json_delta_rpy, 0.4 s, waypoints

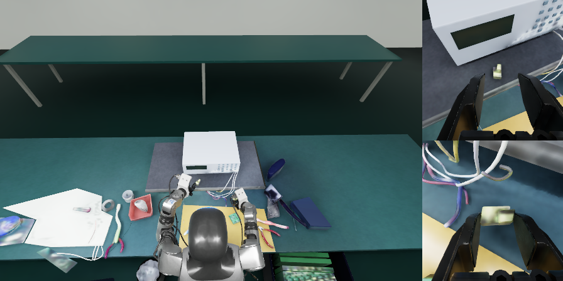R 350 -164 34, 66 30 -69, 40 -92 -2, 34. L 376 87 205, 78 -37 -51, -43 -90 1, 37. Camera -127 14 1111, 66 -4 -75, -4 -100 1

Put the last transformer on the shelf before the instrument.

{"right": {"position": {"x": -11.7, "y": 0.0, "z": 31.5}, "rotation": {"roll": 0.5, "pitch": -1.7, "yaw": 0.0}, "grip": 0.25}, "left": {"position": {"x": 0.2, "y": -0.1, "z": -0.1}, "grip": 0.47}}
